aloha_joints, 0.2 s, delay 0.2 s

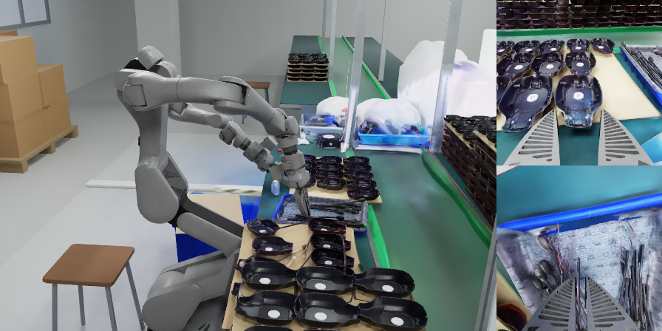R joints 13 -20 -123 -90 -10 -4 59, 572 -62 22, 28 -10 -96, 32 95 0, 16. L joints 112 55 1 -132 -65 32 34, 507 258 23, 79 -8 -61, -11 -99 0, 76. Camera 530 -1767 829, -10 93 -34, 99 10 0
[1.952, 0.954, 0.019, -2.312, -1.138, 0.562, 0.587, 0.63, 0.226, -0.352, -2.148, -1.571, -0.166, -0.072, 1.037, 0.14]

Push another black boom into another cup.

[1.954, 0.954, 0.020, -2.312, -1.130, 0.554, 0.584, 0.19, 0.227, -0.354, -2.155, -1.580, -0.163, -0.085, 1.034, 0.00]
